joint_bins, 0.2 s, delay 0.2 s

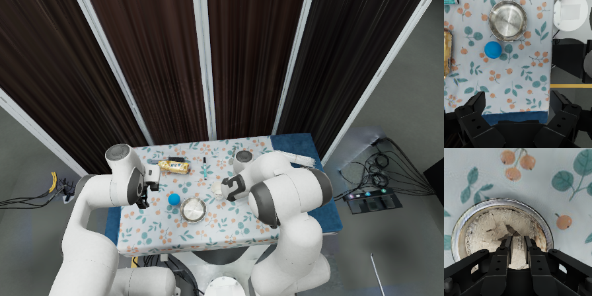R joints 7 14 5 -147 -4 160 44, 439 -154 42, 0 0 -100, -96 -27 0, 17. L joints -1 -41 0 -154 0 113 45, 328 247 311, 1 0 -100, -100 1 -1, 85. Camera -91 -40 1254, 55 -2 -84, -8 -100 -2

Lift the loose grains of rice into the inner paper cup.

128 128 128 127 128 128 127 1 128 128 128 128 128 128 128 255
